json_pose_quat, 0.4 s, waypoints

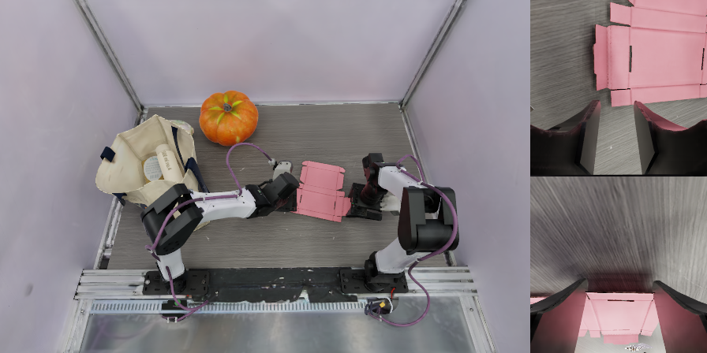R 248 -276 19, -1 0 -100, -97 23 1, 68. L 253 -57 57, 55 -38 -74, -22 -92 32, 37. Camera -168 12 962, 50 1 -87, -1 -100 -2
{"right": {"position": [0.248, -0.276, 0.019], "rotation": [0.005, 0.620, -0.784, -0.002], "gripper": 0.068}, "left": {"position": [0.253, -0.057, 0.057], "rotation": [0.188, 0.932, -0.054, 0.307], "gripper": 0.037}}

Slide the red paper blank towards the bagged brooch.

{"right": {"position": [0.246, -0.270, 0.016], "rotation": [0.003, 0.617, -0.787, -0.007], "gripper": 0.067}, "left": {"position": [0.252, -0.058, 0.061], "rotation": [0.194, 0.929, -0.055, 0.309], "gripper": 0.036}}
